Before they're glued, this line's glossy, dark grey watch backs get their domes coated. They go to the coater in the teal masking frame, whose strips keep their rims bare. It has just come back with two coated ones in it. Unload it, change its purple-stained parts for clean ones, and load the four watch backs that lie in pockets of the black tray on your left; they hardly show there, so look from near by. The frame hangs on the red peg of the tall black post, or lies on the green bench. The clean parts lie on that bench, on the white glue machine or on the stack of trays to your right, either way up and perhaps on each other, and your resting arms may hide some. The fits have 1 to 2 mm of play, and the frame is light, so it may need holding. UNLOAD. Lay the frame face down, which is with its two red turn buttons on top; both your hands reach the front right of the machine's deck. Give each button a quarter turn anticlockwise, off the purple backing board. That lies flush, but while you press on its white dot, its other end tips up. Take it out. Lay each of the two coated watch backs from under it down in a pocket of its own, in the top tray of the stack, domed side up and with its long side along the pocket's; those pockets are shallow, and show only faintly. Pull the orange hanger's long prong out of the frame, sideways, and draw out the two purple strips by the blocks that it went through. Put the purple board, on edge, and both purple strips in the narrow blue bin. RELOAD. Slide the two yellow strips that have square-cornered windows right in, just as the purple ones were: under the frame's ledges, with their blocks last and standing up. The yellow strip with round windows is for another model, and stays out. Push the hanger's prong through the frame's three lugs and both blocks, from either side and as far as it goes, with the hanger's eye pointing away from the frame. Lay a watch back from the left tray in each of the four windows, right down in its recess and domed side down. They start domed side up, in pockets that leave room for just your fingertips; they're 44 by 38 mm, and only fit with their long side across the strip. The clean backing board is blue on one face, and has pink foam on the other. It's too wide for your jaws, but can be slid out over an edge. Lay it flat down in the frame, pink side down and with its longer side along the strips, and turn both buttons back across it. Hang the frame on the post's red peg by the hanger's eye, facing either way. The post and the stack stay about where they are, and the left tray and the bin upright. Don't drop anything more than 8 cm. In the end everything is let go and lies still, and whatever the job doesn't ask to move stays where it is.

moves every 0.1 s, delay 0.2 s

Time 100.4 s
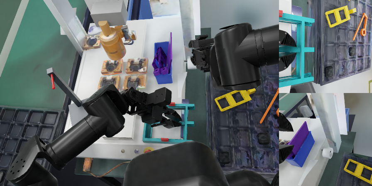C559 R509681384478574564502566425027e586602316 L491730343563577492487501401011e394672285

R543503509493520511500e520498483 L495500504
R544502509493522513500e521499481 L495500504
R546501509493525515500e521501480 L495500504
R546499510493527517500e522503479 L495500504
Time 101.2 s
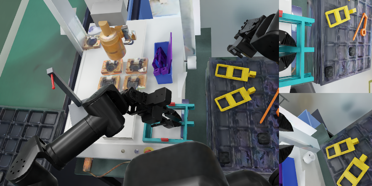C559 R542684389485581557431533436027e602603302 L491730343563577492487501401011e394672285

R544501511494533525500e521518480 L495500504
R543504511493534526500e519520482 L495500504
R543508512493534527500e517523484 L495500504
R542512511493534527500e516525485 L495500504
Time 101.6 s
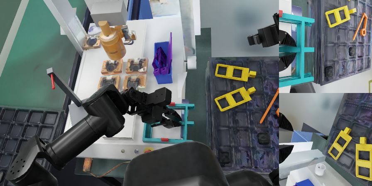C559 R559684393482580557403496475027e611610293 L491730343563577492487501401011e394672285

R540517509491534526500e514527488 L495500504
R536522507489532526500e511529492 L495500504
R533526505488531525500e508529495 L495500504
R529531503487530524500e506529497 L495500504
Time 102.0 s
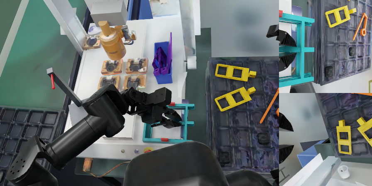C559 R575690396478580556413457526027e617620288 L491730343563577492487501401011e394672285

R521534501486527524500e504529500 L495500504
R515538499485525523500e501528503 L495500504
R510538498484523521500e499526506 L495500504
R504538496483521520500e497524508 L495500504
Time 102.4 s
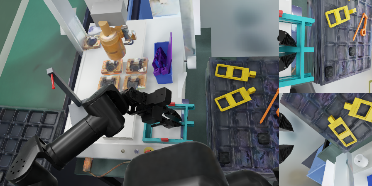C559 R584702397471581550453442566027e619632287 L491730343563577492487501401011e394672285

R498536496483519519500e496522510 L495500504
R494535495483516517500e495520511 L495500504
R491532494484514515500e494518511 L495500504
R489528495485513514500e493514511 L495500504
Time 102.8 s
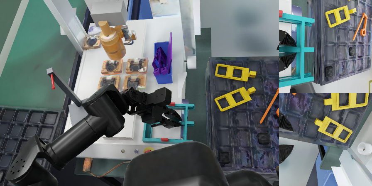C559 R585717395459582540493454588027e618641290 L491730343563577492487501401011e394672285

R487524495486511513500e493511512 L495500504
R487520495487509511500e493509512 L495500504
R488516496488507509500e493508511 L496500504
R488513497490506507500e493507510 L496500504
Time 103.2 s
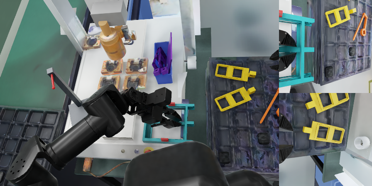C559 R579728393448580530518475595027e615647294 L491730343563577492487501401011e394672285

R490511497492505506500e495505508 L495500504
R492508497493503505500e495504507 L495500504
R495506498495503503500e496503506 L495500504
R497503500497502502500e498501503 L495500504
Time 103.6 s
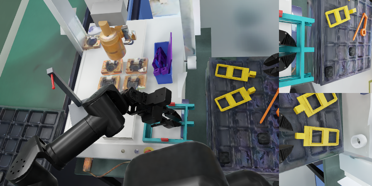C559 R574733391442578524527491596027e613650298 L491730343563577492487501401011e394672285

R498502500e499501502 L496500504
L496500504
L495500504
L495500504
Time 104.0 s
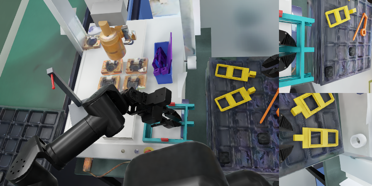C559 R573734391440577522530496595027e612651299 L491730343563577492487501401011e394672285

L495500504
L495500504
L496500504
L496500504
L495500504
R497506500 L495500504
R494511501 L495500504
R491517502 L495500504
R489519503 L496500504
R488518503 L496500504
